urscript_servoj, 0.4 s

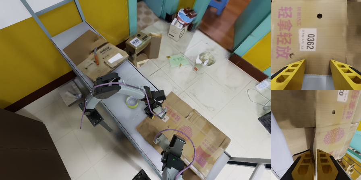R joints 22 69 38 -37 7 -72, 244 -223 80, 39 2 -92, 92 4 39, 3. L joints -36 122 79 -28 22 46, 334 -13 19, 3 -49 -87, -100 -7 1, 55. Camera 63 -106 914, 29 33 -90, 75 -66 0
servoj([0.3901, 1.2119, 0.6570, -0.6381, 0.1280, -1.2514]) # right
rq_move(248) # right
servoj([-0.6199, 2.1275, 1.3779, -0.4891, 0.3877, 0.8102]) # left
rq_move(104) # left

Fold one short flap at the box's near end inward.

servoj([0.4007, 1.1860, 0.7863, -0.7147, 0.1095, -1.2747]) # right
rq_move(255) # right
servoj([-0.5796, 2.0699, 1.3055, -0.4307, 0.4235, 0.7863]) # left
rq_move(102) # left
